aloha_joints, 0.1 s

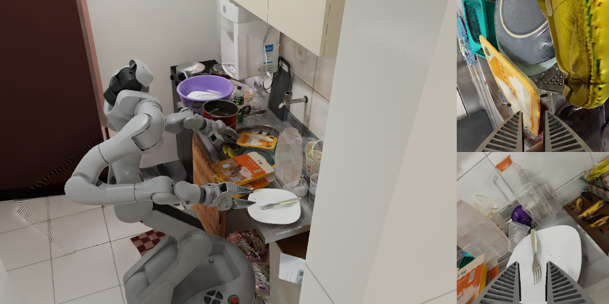R joints -135 10 31 -159 52 -41 8, 338 -275 129, 89 14 -44, -14 -84 -53, 37. L joints 94 34 15 -132 89 28 -56, 501 291 34, 77 17 -61, -64 22 -74, 28. Camera -221 -1446 1234, 30 77 -56, 93 -37 0
[1.633, 0.594, 0.265, -2.298, 1.559, 0.494, -0.984, 0.23, -2.361, 0.170, 0.536, -2.769, 0.901, -0.718, 0.139, 0.31]

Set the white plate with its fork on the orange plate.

[1.743, 0.632, 0.220, -2.389, 1.529, 0.497, -0.948, 0.24, -2.318, 0.155, 0.610, -2.711, 1.069, -0.779, 0.102, 0.26]
